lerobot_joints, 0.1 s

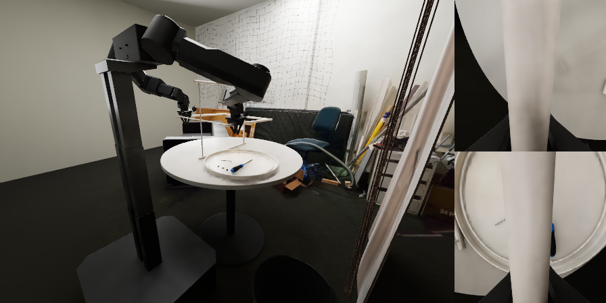R joints -54 47 83 -109 -82 -60 60, 385 -235 202, 11 2 -99, 1 -100 -2, 20. L joints 62 -48 -92 111 93 65 -54, 376 237 209, 7 2 -100, 2 -100 -2, 23. Camera -384 -854 409, 71 63 -31, 67 -75 0
{"right_j1.pos": -54.2, "right_j2.pos": 47.0, "right_j3.pos": 83.3, "right_j4.pos": -109.0, "right_j5.pos": -82.3, "right_j6.pos": -60.2, "right_j7.pos": 59.5, "right_grip.pos": 20, "left_j1.pos": 62.2, "left_j2.pos": -47.6, "left_j3.pos": -92.2, "left_j4.pos": 111.1, "left_j5.pos": 92.9, "left_j6.pos": 65.3, "left_j7.pos": -53.9, "left_grip.pos": 23}

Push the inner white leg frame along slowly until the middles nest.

{"right_j1.pos": -50.3, "right_j2.pos": 46.6, "right_j3.pos": 84.1, "right_j4.pos": -105.9, "right_j5.pos": -83.0, "right_j6.pos": -59.0, "right_j7.pos": 58.1, "right_grip.pos": 19, "left_j1.pos": 62.1, "left_j2.pos": -47.3, "left_j3.pos": -95.3, "left_j4.pos": 111.4, "left_j5.pos": 92.2, "left_j6.pos": 67.1, "left_j7.pos": -55.1, "left_grip.pos": 24}
